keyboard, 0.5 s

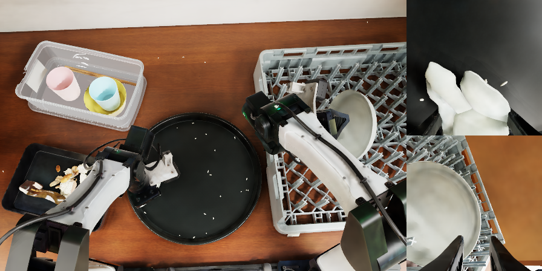R 295 672 297, 87 31 37, 44 -83 -34, 22. L -152 876 185, 6 100 0, 49 -3 -87, 48. Camera 902, 0 93 36, 100 0 0

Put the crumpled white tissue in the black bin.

R> x1 L> a86 r54 w9 k2 q23 x43
